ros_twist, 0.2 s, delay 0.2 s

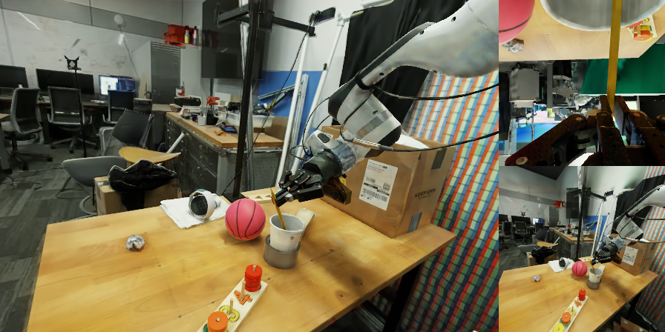R 520 85 184, -1 89 -46, -100 0 3, 7. Camera 131 433 418, 80 -53 -30, -52 -85 10

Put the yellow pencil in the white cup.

twist: {linear: {x: 0.000, y: -0.010, z: -0.028}, angular: {x: 0.03, y: 0.00, z: 0.02}}
gripper: {position: 0.000}
